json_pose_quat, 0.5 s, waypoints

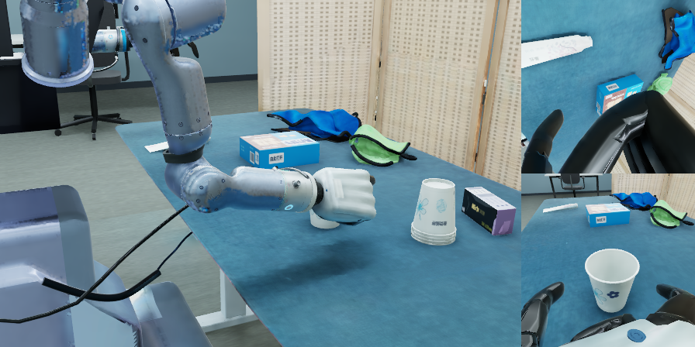R 401 -278 80, 22 92 -31, 97 -23 0, 97, tips 1 78 135, -4 158 143, -19 81 100, -37 87 96, -48 85 69. L 318 412 210, 49 -42 -76, 86 11 49, 95, tips 4 75 136, 11 156 145, 23 81 93, 34 84 74, 48 88 61. Camera -38 -1046 403, 36 88 -31, 93 -37 0
{"right": {"position": [0.401, -0.278, 0.080], "rotation": [0.363, -0.637, -0.501, -0.460], "gripper": 0.097, "thumb": [0.001, 0.078, 0.135], "index": [-0.004, 0.158, 0.143], "middle": [-0.019, 0.081, 0.100], "ring": [-0.037, 0.087, 0.096], "little": [-0.048, 0.085, 0.069]}, "left": {"position": [0.318, 0.412, 0.210], "rotation": [0.345, 0.665, 0.662, 0.026], "gripper": 0.095, "thumb": [0.004, 0.075, 0.136], "index": [0.011, 0.156, 0.145], "middle": [0.023, 0.081, 0.093], "ring": [0.034, 0.084, 0.074], "little": [0.048, 0.088, 0.061]}}

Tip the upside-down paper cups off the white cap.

{"right": {"position": [0.409, -0.255, 0.067], "rotation": [0.364, -0.635, -0.501, -0.461], "gripper": 0.085, "thumb": [0.001, 0.082, 0.132], "index": [-0.005, 0.153, 0.144]}}
